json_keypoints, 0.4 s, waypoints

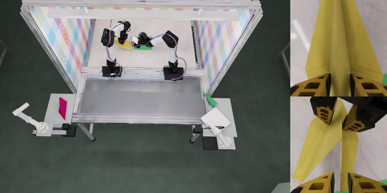R 244 109 129, 36 79 -50, 91 -18 37, 18. L 265 210 119, 7 14 -99, 93 -37 1, 24. Camera -1155 -36 1700, 45 0 -89, 2 -100 0
{"right": {"points": [201.9, 14.3, 188.8, 227.2, 112.3, 121.7, 261.8, 105.6, 135.6]}, "left": {"points": [257.5, 193.4, 237.4, 285.8, 202.3, 119.0, 244.8, 218.5, 118.6]}}

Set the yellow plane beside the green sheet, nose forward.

{"right": {"points": [207.3, 21.3, 179.5, 234.2, 118.9, 112.5, 268.5, 111.3, 125.7]}, "left": {"points": [257.4, 193.6, 237.2, 285.8, 202.4, 118.9, 244.6, 218.7, 118.5]}}
